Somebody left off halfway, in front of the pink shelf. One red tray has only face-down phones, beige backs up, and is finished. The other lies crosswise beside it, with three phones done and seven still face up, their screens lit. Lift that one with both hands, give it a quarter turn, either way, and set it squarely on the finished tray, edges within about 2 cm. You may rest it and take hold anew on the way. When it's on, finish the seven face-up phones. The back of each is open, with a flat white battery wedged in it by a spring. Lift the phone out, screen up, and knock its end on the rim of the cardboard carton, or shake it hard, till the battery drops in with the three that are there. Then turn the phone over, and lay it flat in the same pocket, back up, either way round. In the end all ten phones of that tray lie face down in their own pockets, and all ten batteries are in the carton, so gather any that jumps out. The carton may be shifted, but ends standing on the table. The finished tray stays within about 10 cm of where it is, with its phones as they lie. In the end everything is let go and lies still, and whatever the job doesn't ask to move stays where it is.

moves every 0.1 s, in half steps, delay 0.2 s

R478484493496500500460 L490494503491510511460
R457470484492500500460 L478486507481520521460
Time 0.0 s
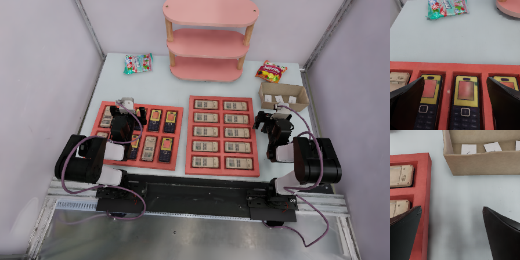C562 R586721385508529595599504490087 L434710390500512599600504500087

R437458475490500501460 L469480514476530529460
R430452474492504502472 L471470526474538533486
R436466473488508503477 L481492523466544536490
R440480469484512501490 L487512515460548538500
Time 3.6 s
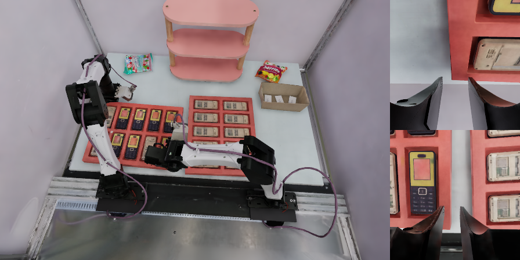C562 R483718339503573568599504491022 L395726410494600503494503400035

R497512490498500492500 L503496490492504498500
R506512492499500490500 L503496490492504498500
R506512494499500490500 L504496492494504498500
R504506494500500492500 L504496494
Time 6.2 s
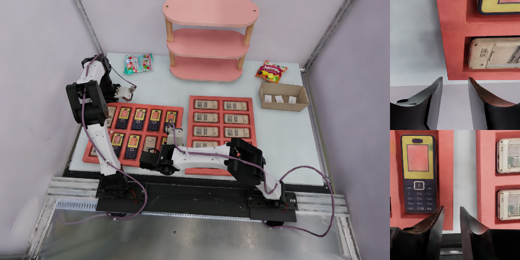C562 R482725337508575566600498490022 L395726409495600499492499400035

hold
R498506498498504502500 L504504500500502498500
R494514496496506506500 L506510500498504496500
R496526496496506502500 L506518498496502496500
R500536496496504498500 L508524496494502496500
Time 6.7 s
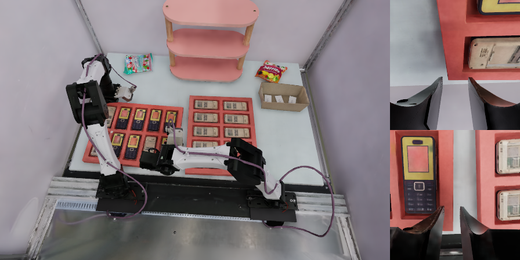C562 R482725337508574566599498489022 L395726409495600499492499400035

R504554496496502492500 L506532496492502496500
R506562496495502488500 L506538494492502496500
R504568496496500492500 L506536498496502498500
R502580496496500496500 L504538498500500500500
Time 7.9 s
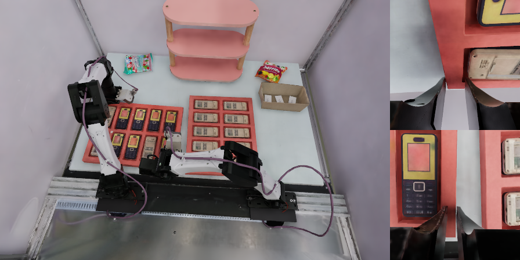C562 R481728337509569572600496491008 L395729409493600499490498400022

R506586494482504501493 L506538494498498494479
R503586490482502501493 L506538494498498494479
R503586490482502501493 L508538494
R503586490482502501493 L508538494
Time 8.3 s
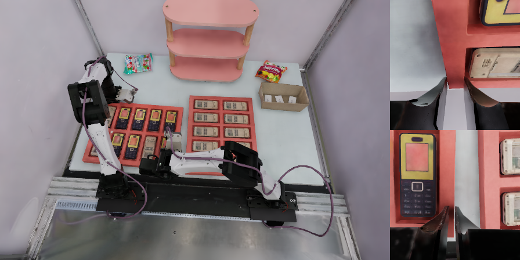C562 R481728337509569572600496491008 L395729409493600499490498400022

R503570490482502501493 L506532494
R501556490482502503493 L508526494
R501546490482502503493 L506522494500498496490
R501540490482502503493 L506520496
R501534490482502503493 L506518496
R501528490482502503493 L506514496
R499522490482502503493 L506512496
R499516490482502505493 L506510496
R499510490482502505493 L506508496
R499508490482502505493 L506508496
R499508490482502505493 L506508496
R499508490482502505493 L506508496
R499508490482502505493 L506508496
R499508490482502505493 L506508496
R499508490484502505493 L506508496
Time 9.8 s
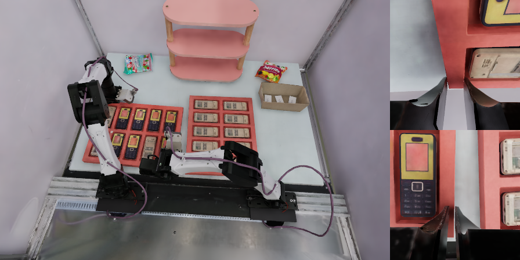C562 R481728337509569572600497491008 L395729409493600499490499400022

R499508490486500503493 L506508496
R499508490488500503493 L506506496
R499508490492500500493 L506506496
R500506492 L506506496
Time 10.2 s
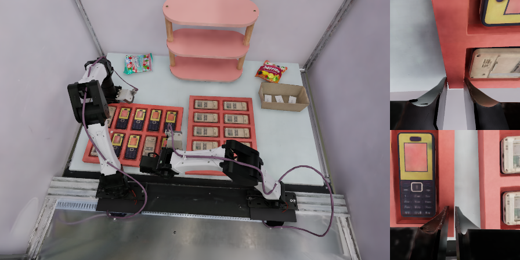C562 R481728337509572569599498490008 L395729409493600499490499400022

R500506492 L506506496
R500506492 L506506496
R500506492 L506506496
R500506492 L506506496
R500506492 L506506496
R500506492 L506506496
R500506492 L506506496
R498506494 L506506496
R500506496 L506506496
R500506496 L506506496
R500504498 L506506496
R500504498 L506506496
R500504498 L506506496
R500504498 L506506496
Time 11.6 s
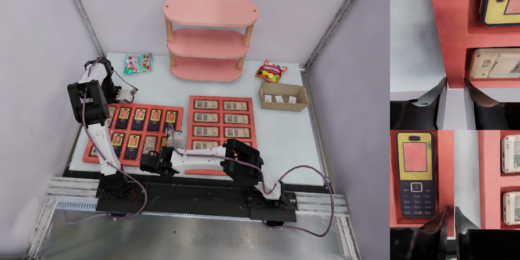C562 R481729337509574567599498489008 L395729409493600499490499400022

R500504498 L506506496
R500504498 L506506496
R500504498 L506506496
R500504498 L506506496
R500504498 L506506496
R500484500498500502493 L504486498498498498490
R502462500496500504493 L502466498496498500490
R500428500 L502432498
R500394500 L502398502
R521388521504494502493 L504392502500494502490
R545390550512486501493 L504390502504486506490
R572406570516478499493 L510412497506478506490
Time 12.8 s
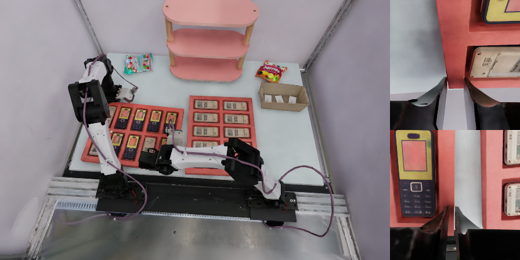C562 R480725334508580560599499488008 L396725409496600496490495401022

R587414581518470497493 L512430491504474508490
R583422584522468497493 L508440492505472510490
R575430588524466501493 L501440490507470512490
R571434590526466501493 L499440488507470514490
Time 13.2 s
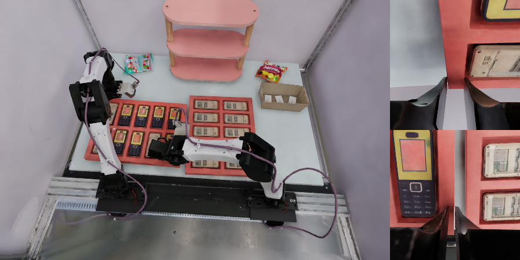C562 R491722340503582557600499496008 L401722408499600494498494400022

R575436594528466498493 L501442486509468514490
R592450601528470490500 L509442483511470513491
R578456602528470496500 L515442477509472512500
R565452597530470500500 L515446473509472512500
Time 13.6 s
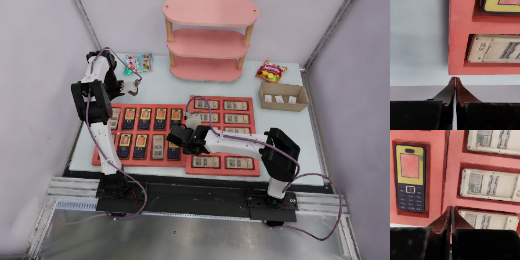C562 R502719348494584554599501510000 L403721407498600493511493401000

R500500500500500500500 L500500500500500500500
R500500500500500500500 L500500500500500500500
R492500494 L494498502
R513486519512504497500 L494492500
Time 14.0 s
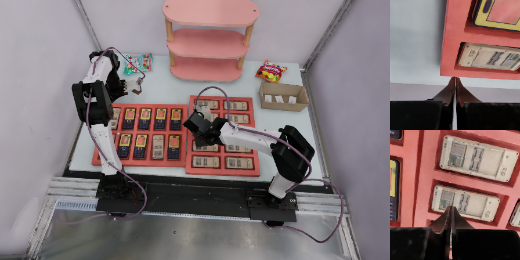C562 R506722351489587548598503518000 L407721405500600493518493402000

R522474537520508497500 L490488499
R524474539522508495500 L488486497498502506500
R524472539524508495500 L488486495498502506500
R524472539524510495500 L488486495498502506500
